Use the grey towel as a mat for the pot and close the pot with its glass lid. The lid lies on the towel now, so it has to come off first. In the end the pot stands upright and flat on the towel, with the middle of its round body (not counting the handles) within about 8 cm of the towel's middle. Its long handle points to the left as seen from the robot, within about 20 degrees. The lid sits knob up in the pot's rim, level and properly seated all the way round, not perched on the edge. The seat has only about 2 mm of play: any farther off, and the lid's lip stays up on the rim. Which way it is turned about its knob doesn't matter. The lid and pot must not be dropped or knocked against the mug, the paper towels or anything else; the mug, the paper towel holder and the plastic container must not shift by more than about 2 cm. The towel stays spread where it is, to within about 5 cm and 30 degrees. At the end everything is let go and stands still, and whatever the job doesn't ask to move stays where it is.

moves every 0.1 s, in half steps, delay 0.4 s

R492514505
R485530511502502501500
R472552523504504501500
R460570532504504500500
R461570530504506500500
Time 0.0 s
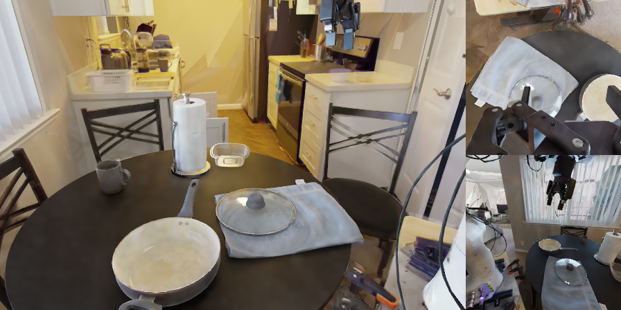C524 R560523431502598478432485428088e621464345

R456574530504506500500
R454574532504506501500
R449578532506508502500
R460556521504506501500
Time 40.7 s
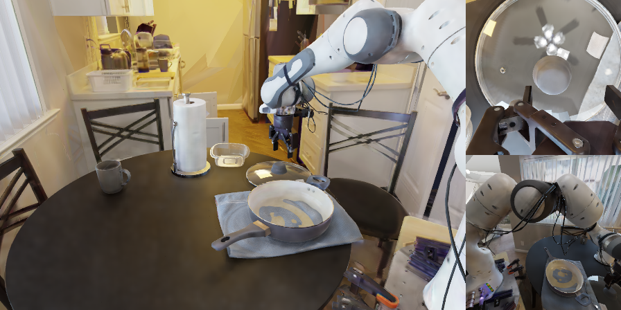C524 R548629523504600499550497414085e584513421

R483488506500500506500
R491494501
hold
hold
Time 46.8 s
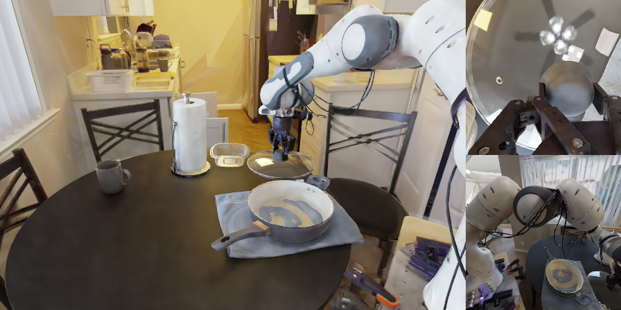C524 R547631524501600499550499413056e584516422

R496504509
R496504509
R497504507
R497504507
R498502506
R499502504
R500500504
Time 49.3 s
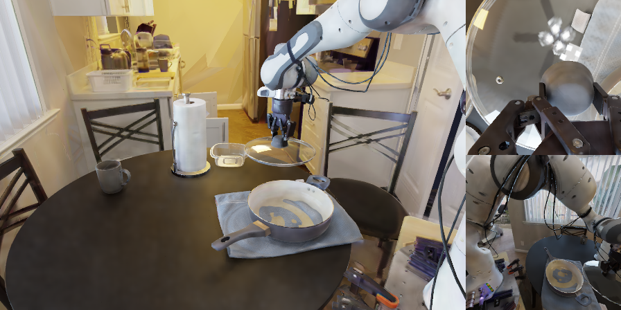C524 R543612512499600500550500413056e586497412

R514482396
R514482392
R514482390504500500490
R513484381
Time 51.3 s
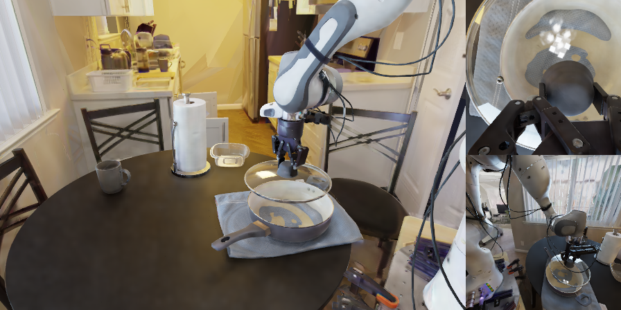C524 R541613459500600500551500414056e590472383

R511486461
R512486468
R512486475
R510486478
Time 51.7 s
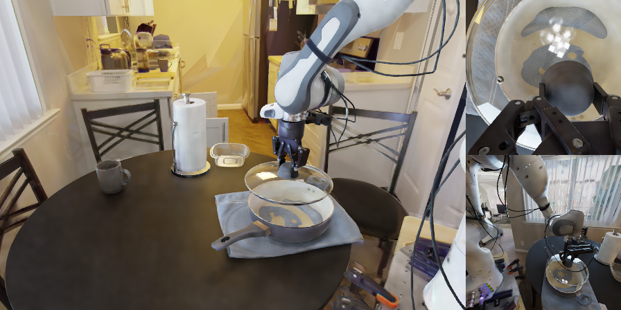C524 R541613456500600500551500414056e591471382

R510488480
R510488480
R510488480
R509490486
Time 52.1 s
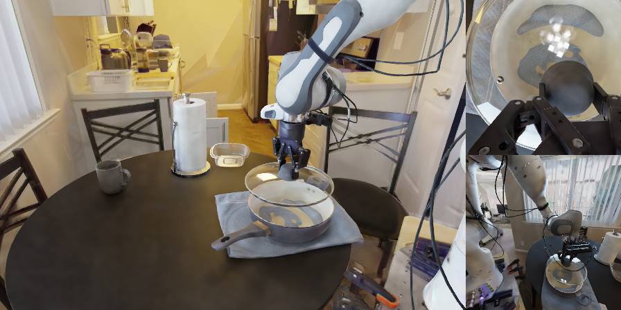C524 R541613454500600500551500414056e591471380

R507494494
R504498500
hold
R499504504
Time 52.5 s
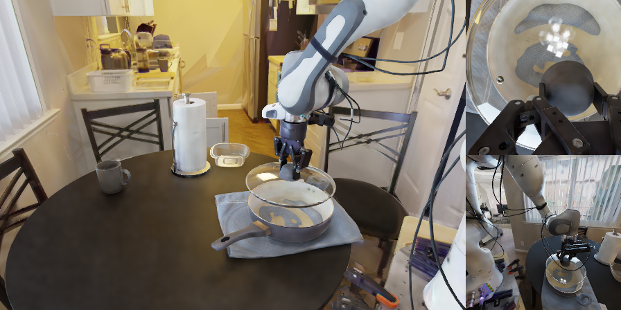C524 R542612452500600501550500413056e592470379

R496504505
R496504505
R497504503
R496504505
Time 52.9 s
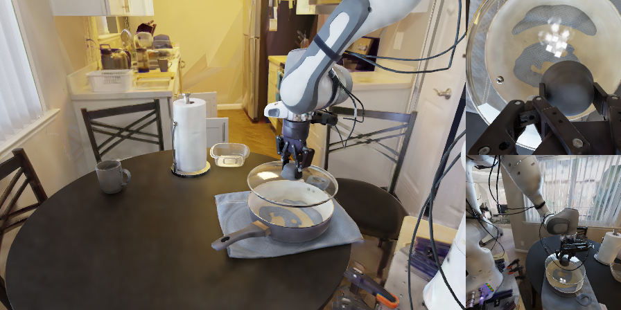C524 R543611451500600501549501413056e592469377

R496504505
R496504505
R496504505
R498516506
R500528504
R500538504
R503542503
R503542503501500498490
R503538503
R503532503
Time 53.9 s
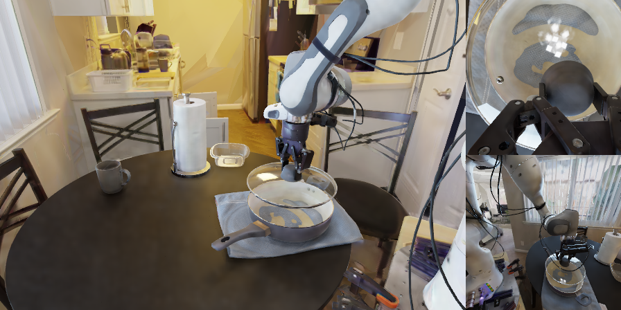C524 R543613452499600501549501413056e592470378

R502528505
R502524505
R502522505
R503520503
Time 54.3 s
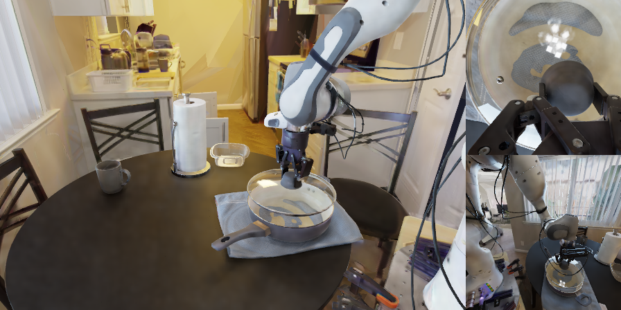C524 R543619452499600501549501413056e590472382

R503520503
R503518503
R503516503
R503514503
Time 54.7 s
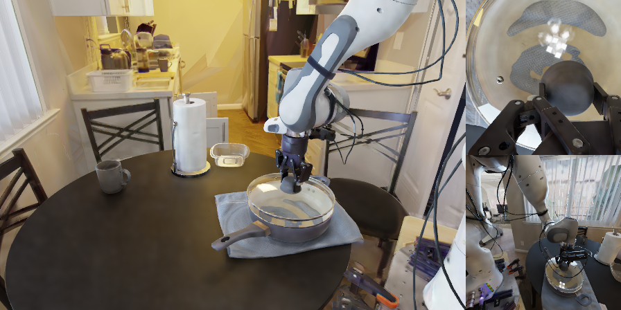C524 R543623452499600500549501413056e588473385

R503514503
R503512503
R504512501
R504510501
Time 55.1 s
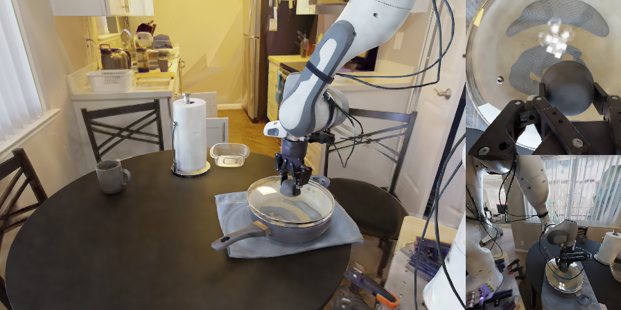C524 R543625452499600500549501413056e587475387

R504510501
R504508501
R504510501
R504510501
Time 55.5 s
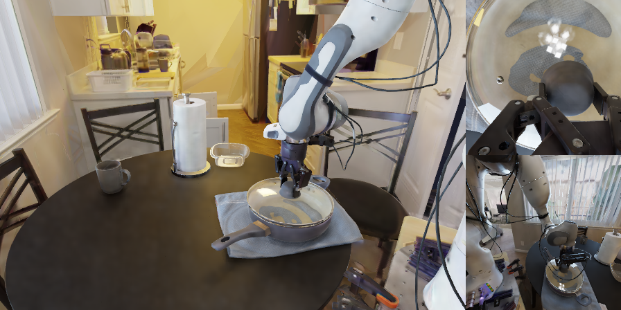C524 R543627452499600500549501413056e587475388

R504512501
R504510501
R504510501
R504510501
R504510501
R504510501
R503510499
R503510499
R503510499
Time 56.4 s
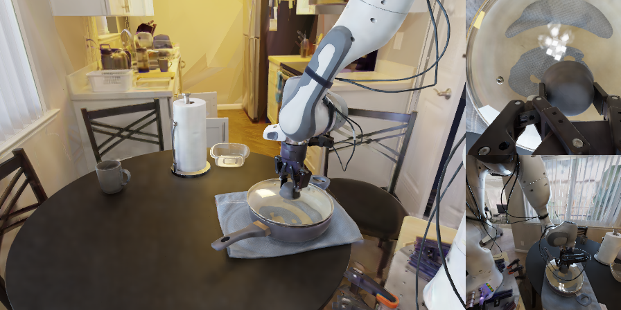C524 R543628452499600501549501413056e587476388

R503510499
R503510499
R503510499
R503508499
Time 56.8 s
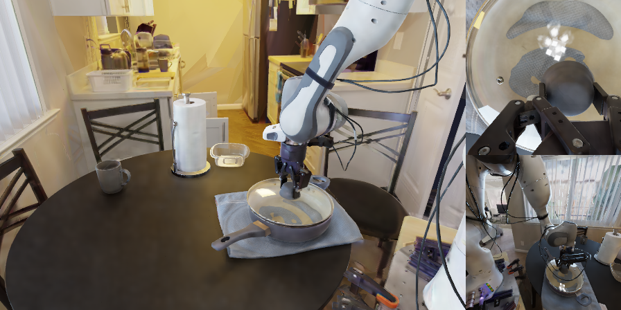C524 R543628452500600502549502413056e586476388

R503508499
R503496499
R503482499
R503454499499500497490
R503428499500500494490
R501408498500500494490
R499390497500500494490
R500402494
R504422491
R507444488
R508458486
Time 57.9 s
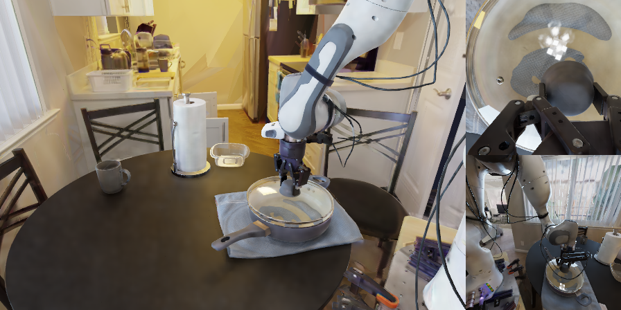C524 R543625453502600501549500413056e587475387

R508462486
R508462486
R504462489
R501466492
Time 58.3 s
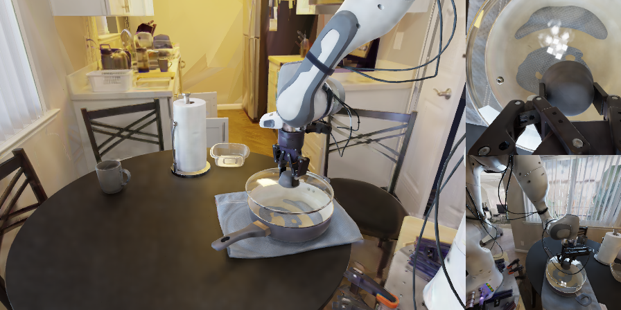C524 R542619454503600502549500413056e588473383

R500474494
R500486494
R500496496
R496504499
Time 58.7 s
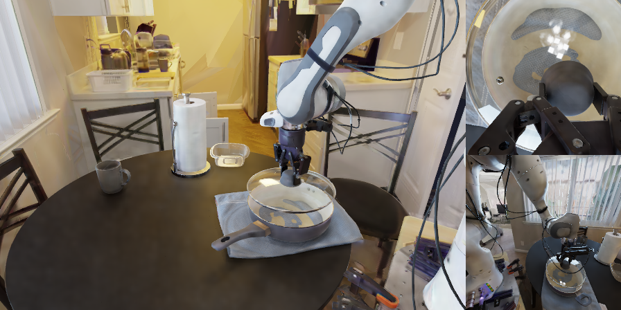C524 R543616453504600501549499413056e589472382

R496506500
R495506502
R496504505
R496504505
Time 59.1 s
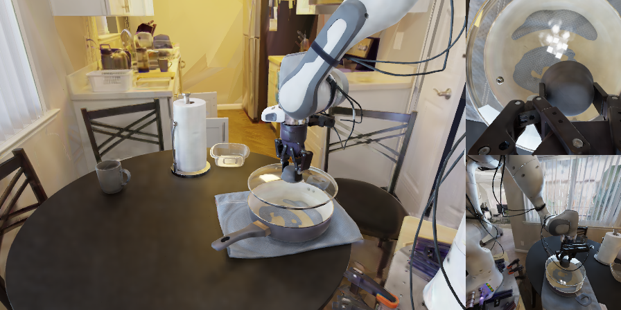C524 R543613452504600502549500413056e591470379

R496504505
R496504505
R496504505
R498504506
R497504507
R497502507
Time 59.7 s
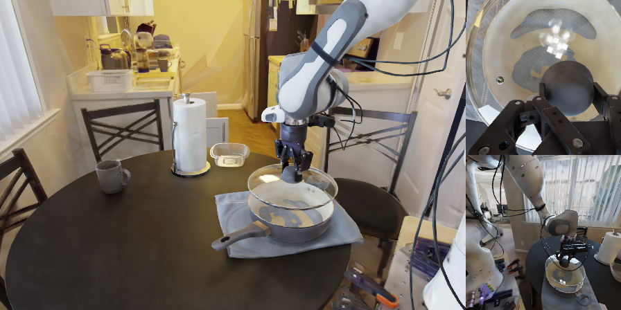C524 R543613452504600502549500413056e591470379

R497502507
R498500506
hold
hold
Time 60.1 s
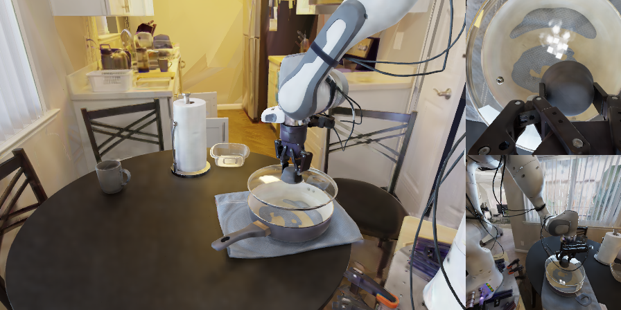C524 R543614452504600501549499413056e591470379

hold
hold
hold
R503512497
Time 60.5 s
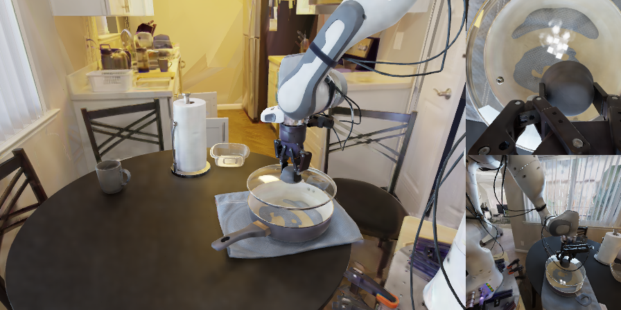C524 R543614453504600501549499413056e590471380

R506524496
R508532497
R508538495
R508536495
R508534495
R508528497
R510526497
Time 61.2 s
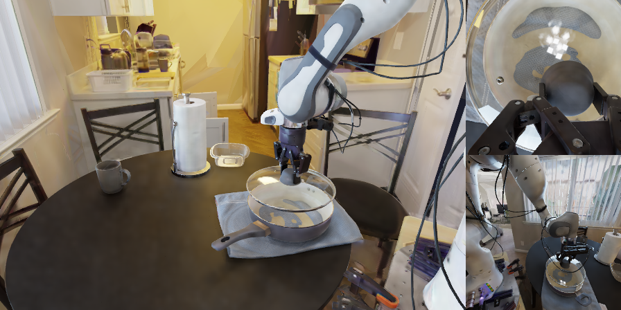C524 R543616453503600501549500413056e590471381

R509522499
R511520500
R511518500
R510518502
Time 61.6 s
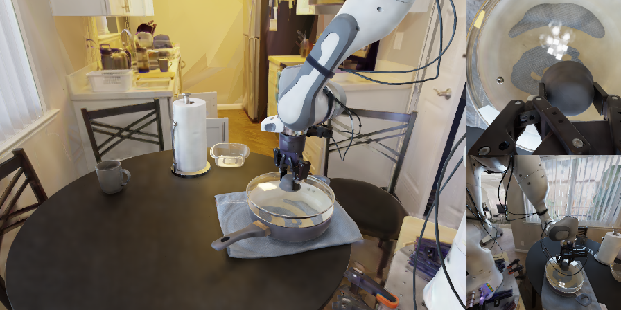C524 R542621452502600501549499413056e588473384

R510516502
R510514502
R510514502
R509512504
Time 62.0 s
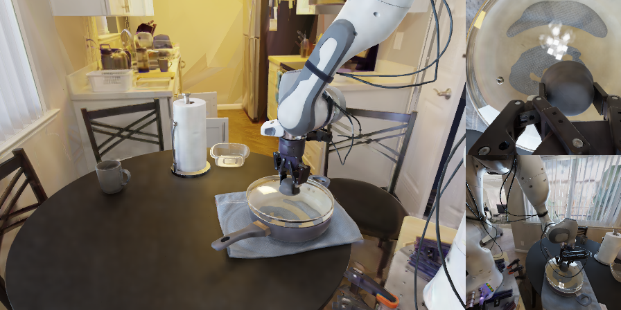C524 R542624452502600500549499413056e587475386

R509510504504498495490
R509510504504498495490
R509510504504498495490
R509510504
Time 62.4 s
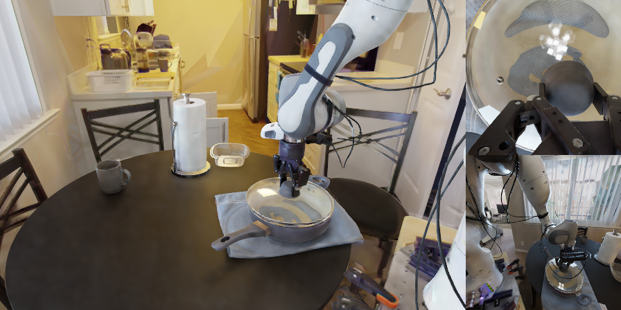C524 R542626452502600500549499413056e586475388

R508510501
R508512501
R508512501
R508512501
